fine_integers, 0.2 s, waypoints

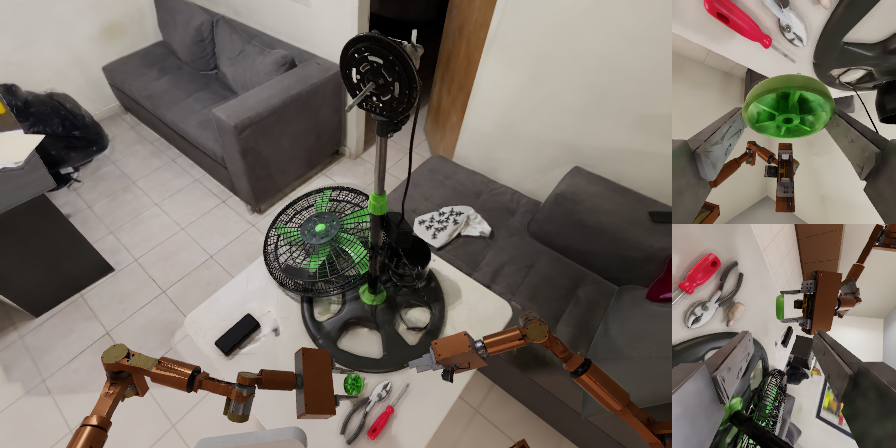R 516 -335 266, -1 87 -50, -1 50 87, 41. L 516 -168 181, 0 -85 -53, 100 0 0, 54. Base. Head 0 60. Camera 247 -117 1187, 63 -6 -78, -11 -99 -2
51628,-33493,26578,162,-27188,-15738,4053,51581,-16806,18075,16129,16089,-8931,5435,0,0,0,7,10509

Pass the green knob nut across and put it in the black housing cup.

51640,-33477,26535,-53,-27133,-15762,4109,51573,-16815,18077,16111,16107,-8920,5036,854,2170,494,0,10468
